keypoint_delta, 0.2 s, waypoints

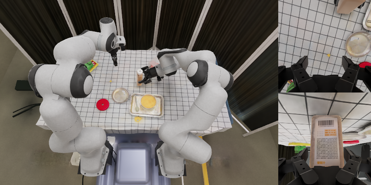R 7 1031 687, -90 43 -12, 13 0 -99, 76. L -161 888 738, 2 100 0, 21 -1 -98, 72. Camera 1107, 1 88 47, 100 -1 0

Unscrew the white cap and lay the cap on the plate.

R501498499501500496500500504 L583486473464501494525500506
